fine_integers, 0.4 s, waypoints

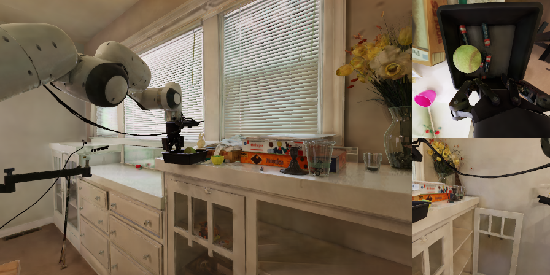R 677 423 28, 2 5 -100, -93 -37 -4, 62. Camera 199 -448 152, 62 79 -4, 79 -62 -1
67684,42308,2792,-25538,17328,171,6231

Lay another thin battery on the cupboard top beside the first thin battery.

67889,42599,1820,-25589,17210,259,6249
